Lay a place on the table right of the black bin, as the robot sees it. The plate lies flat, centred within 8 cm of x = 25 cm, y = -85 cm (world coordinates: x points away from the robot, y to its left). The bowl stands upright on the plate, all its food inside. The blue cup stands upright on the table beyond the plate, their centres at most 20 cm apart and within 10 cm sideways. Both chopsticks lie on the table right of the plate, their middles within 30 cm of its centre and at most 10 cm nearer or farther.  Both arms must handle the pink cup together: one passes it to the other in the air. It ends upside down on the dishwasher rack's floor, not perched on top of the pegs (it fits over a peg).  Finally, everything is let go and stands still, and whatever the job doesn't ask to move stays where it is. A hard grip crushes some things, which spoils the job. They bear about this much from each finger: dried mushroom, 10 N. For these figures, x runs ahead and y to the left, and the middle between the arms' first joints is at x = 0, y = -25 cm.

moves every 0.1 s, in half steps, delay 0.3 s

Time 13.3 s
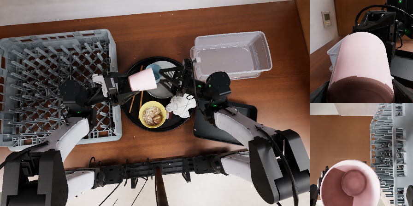C580 R505644301406509533508600497093 L482640292595503532532499405061

R500482536563490449500 L464474504527494523490
R498488538563490445500 L460476506523490529490
R494492538561490441500 L455480510520488533490
R492500536557488439500 L441482513518484543490
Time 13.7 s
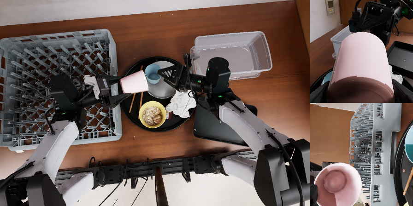C580 R506648303408528529531595507093 L475641291593513534535494407061

R496508538553488436500 L431486517512482549490
R498512540551490436500 L419492510501480556490
R500518540547490436500 L410496504491478560490
R502518540545490436500 L404502497485478561490
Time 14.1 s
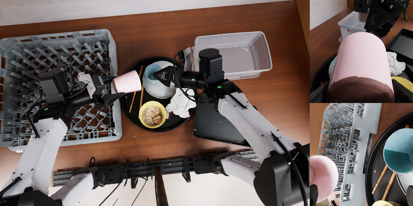C580 R505652304419551528557578524093 L468642291587530539543492410061

R504516542543490436500 L400504495479478561490
R504514542543490436500 L398508491475478561490
R502512542541490436500 L396514491469478561490
R502510536537490444500 L395520487465478558490
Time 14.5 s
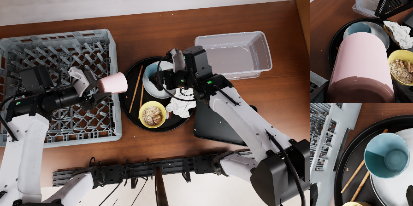C580 R503658306436570532576551541093 L455642290570559541556492417061

R500506534532490450500 L395522485461478556490
R503498530526494463500 L393520483461480556490
R501492528521496473500 L393518481459478556490
R501486522517498483500 L397518477459478552490
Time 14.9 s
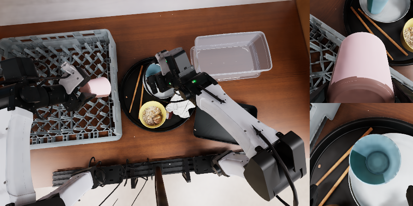C580 R502663307457582538583519553093 L441643288544584533566495425061

R499484520515498489500 L403516473460478548490
R497482518510498494500 L423512472466484538490
R497482518508498496500 L441508475473486529490
R495482518508498498500 L459504480479490519490
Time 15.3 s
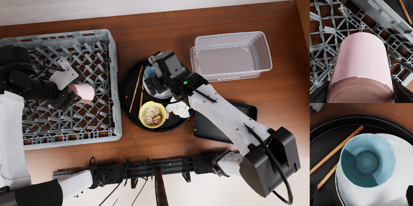C580 R502665308467584543583503556093 L427646285517597515574497432061

R495482516506500500500 L471502483483492513490
R493482516506500500500 L481502489490494508490
R495484512 L488500491496496504490
R498492508 L492500494
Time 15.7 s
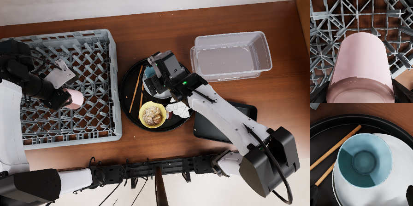C580 R502665309469584544582500557093 L419647282502600501577499437061

L496500494
L496500492
L498500492
L498500494
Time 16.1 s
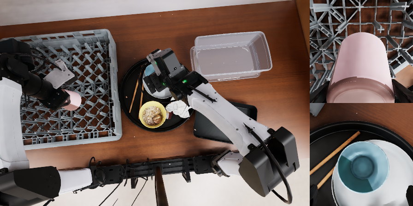C580 R501663311469583546582499557093 L418648282499600498578500437061

L500500496
L500500496
hold
hold
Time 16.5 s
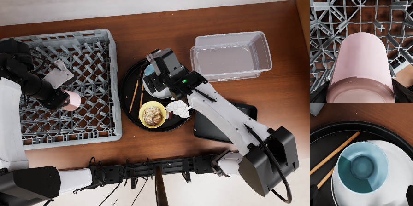C580 R501663311469583546582499557093 L417648281499600498578500438061

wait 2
R498522506498500498500 L500520494496500498490
R493546512494500496500 L500540490492500498490
R487558521496500498500 L503554488492500498490
R482552531 L500558494
R480536531504500504500 L502560492
R483528529504500504500 L503562488494500498490
R485520523 L505568486494500498490
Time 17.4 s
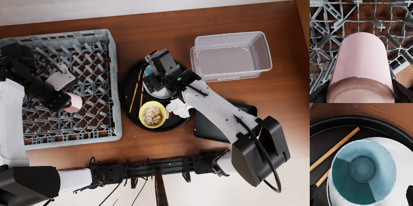C580 R501669312471585543582499557093 L417651280500600496579498439061

R487516521 L503574488
R491508518504500504500 L502574492
R493502514506500504500 L500570496496502498490
R496498510 L500560498498502500490
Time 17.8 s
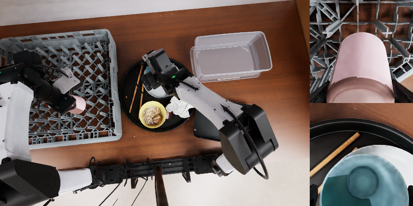C580 R497676316470585544582499557093 L417662280500600496579498439061

R500500504 L500552496
R502502504 L502538496496502500490
R502502504 L500530500498502500490
L502524496
